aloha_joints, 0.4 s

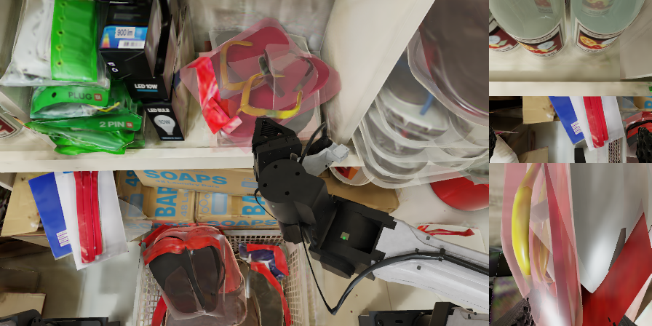R joints 60 90 63 6 44 105, 325 -44 586, 94 22 -26, -25 -7 -96, 38. L joints 13 77 98 -83 7 11, 277 416 639, 47 -1 -88, -1 -100 1, 94. Camera 58 -2 1060, 40 -2 -92, -2 -100 1
[0.225, 1.346, 1.710, -1.453, 0.118, 0.198, 1.00, 1.049, 1.571, 1.092, 0.102, 0.776, 1.832, 0.41]

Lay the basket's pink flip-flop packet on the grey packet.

[0.225, 1.346, 1.710, -1.453, 0.118, 0.198, 1.00, 1.051, 1.567, 1.116, 0.069, 0.759, 1.833, 0.42]
